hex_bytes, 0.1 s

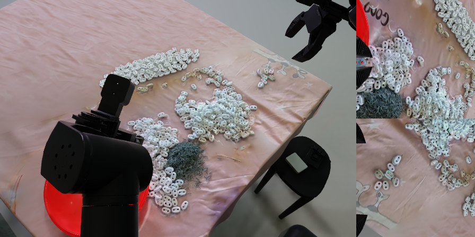R 328 605 616, -41 91 1, 2 -1 100, 94. L -115 600 313, 19 87 46, 92 0 -38, 13. Camera 722, -1 85 53, 100 1 0

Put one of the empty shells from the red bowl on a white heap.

80080080080080080000087080987E7ED7FD812EC4
